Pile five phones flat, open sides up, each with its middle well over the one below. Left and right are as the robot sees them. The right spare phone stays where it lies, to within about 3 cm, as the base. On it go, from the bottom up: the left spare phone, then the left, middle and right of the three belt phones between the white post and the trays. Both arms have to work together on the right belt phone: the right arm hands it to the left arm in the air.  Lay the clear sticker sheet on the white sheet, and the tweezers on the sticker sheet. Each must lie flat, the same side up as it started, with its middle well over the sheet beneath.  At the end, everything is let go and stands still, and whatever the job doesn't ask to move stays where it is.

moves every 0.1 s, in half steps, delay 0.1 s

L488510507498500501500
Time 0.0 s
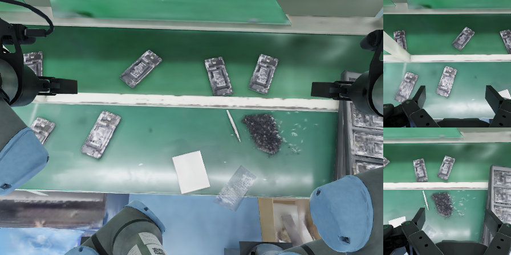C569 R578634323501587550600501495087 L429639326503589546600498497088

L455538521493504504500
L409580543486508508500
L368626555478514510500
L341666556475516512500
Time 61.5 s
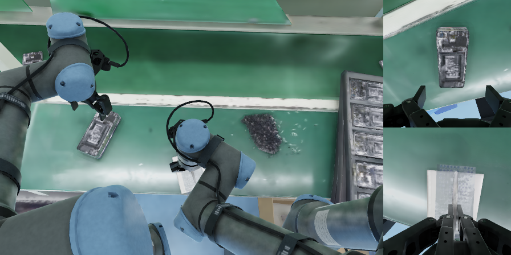C569 R504734304500600500595500531007 L427704337490597476593500463088

R500514500
R500512500
R502512499500502500523
R502508499500502500523
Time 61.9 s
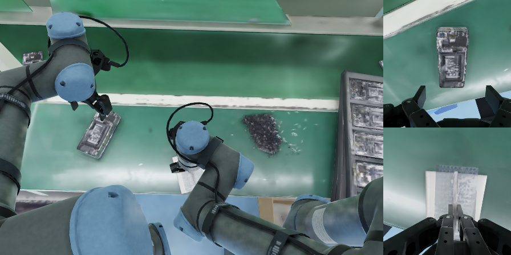C569 R504736304500600500595500531007 L427704337490597476593500463088

R502502499500500500523
R500502500500500500513
R502480499499500498540
R502458499499500498540
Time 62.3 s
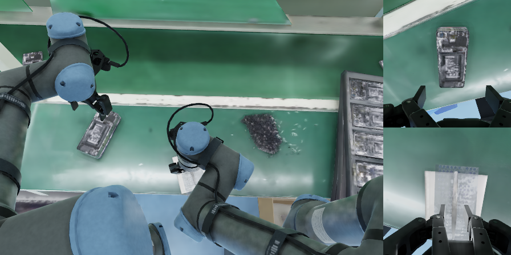C569 R504736304500600500595500530030 L427704337490597476593500463088

R514416501500500500540
R528396500501500502540
R539378501501500502533
R538380499500500500520
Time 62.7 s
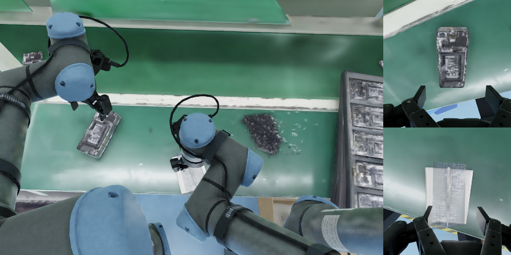C569 R508718304500600500595500530080 L427704337490597476593500463088

R525424500500500500508
R509470500
hold
hold
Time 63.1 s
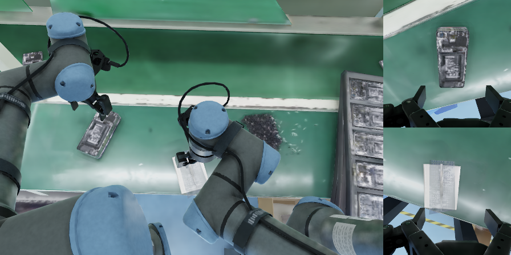C569 R511709304500600500595500530088 L427704337490597476593500463088

hold
hold
hold
hold
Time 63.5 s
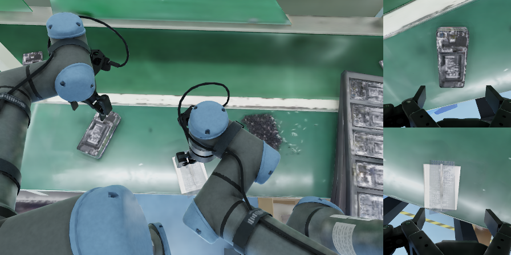C569 R511709304500600500595500530088 L427704337490597476593500463088

hold
hold
hold
hold
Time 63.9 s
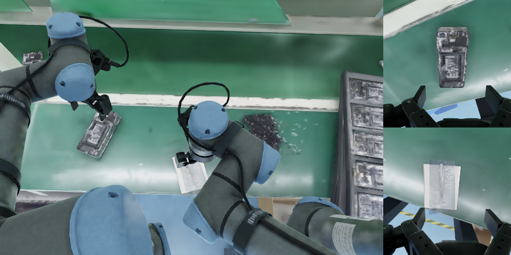C569 R511709304500600500595500530088 L427704337490597476593500463088

hold
hold
hold
